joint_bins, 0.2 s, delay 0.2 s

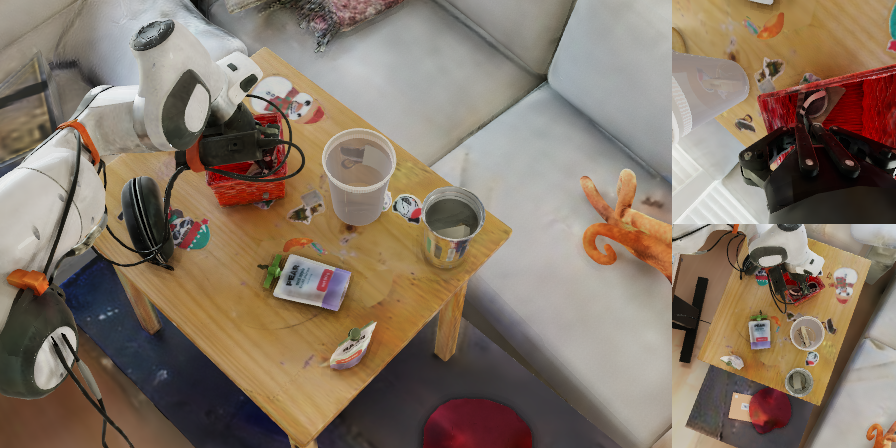R joints 28 27 -16 -88 -15 122 -7, 720 115 46, 23 -30 -92, -45 81 -38, 7. Camera 134 -441 1180, 42 29 -86, 57 -82 0

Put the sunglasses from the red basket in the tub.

128 128 128 128 128 129 127 0
